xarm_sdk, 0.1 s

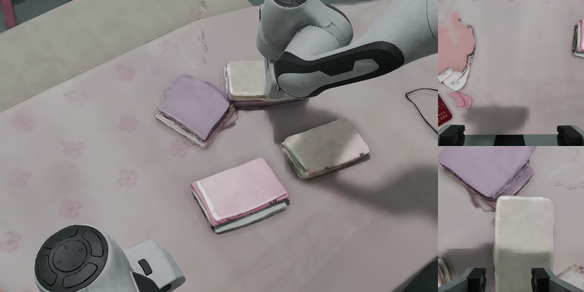R 675 -226 163, 20 -10 -98, 83 -51 22, 39. L 329 322 308, 2 0 -100, -1 -100 0, 78. Camera 128 291 1019, 43 -30 -85, -56 -83 0
right.set_servo_cartesian([674.6, -225.8, 163.2, 167.5, -1.2, 58.5])
right.set_gripper_position(422)
left.set_servo_cartesian([329.2, 322.0, 308.0, 179.7, -1.2, -0.6])
left.set_gripper_position(850)

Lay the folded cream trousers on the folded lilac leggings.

right.set_servo_cartesian([683.0, -230.2, 155.6, 165.8, 0.3, 57.5])
right.set_gripper_position(429)
